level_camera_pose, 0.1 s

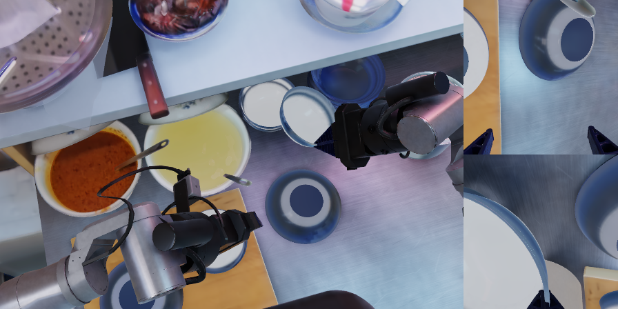R 177 936 392, -44 87 22, 12 31 -94, 3. L 20 891 202, 45 83 32, 78 -54 31, 71. Camera 1084, 0 93 37, 100 0 0
R544734348456587522512531406003 L505723300545583532578446531071

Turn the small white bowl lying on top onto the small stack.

R539735354464590525516532407000 L502727301537588528584455529072
